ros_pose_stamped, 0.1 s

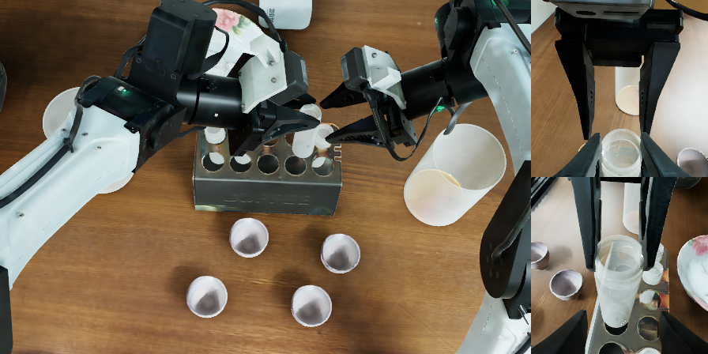R 352 -106 205, -10 85 -52, 99 12 1, 44. L 344 -69 236, 11 -92 -39, -99 -12 1, 23. Camera 4 3 856, 38 -4 -92, 1 -100 4
right_pose: {position: {x: 0.3522, y: -0.1062, z: 0.2048}, orientation: {x: -0.575, y: -0.654, z: -0.330, w: 0.365}}
right_gripper: {position: 0.0442}
left_pose: {position: {x: 0.3441, y: -0.0685, z: 0.2358}, orientation: {x: 0.626, y: -0.550, z: 0.410, w: 0.371}}
left_gripper: {position: 0.0228}

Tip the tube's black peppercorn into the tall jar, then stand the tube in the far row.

right_pose: {position: {x: 0.3438, y: -0.0964, z: 0.2028}, orientation: {x: -0.589, y: -0.640, z: -0.316, w: 0.379}}
right_gripper: {position: 0.0449}
left_pose: {position: {x: 0.3440, y: -0.0685, z: 0.2360}, orientation: {x: 0.626, y: -0.550, z: 0.410, w: 0.371}}
left_gripper: {position: 0.0180}
